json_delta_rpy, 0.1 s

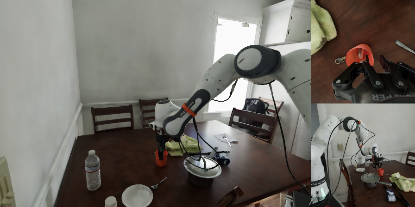R 649 -101 82, 7 -13 -99, -50 85 -15, 36. Camera 179 566 581, 61 -77 -22, -78 -62 3

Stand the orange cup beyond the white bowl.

{"arm": {"position": {"x": 0.2, "y": -0.1, "z": -1.0}}}
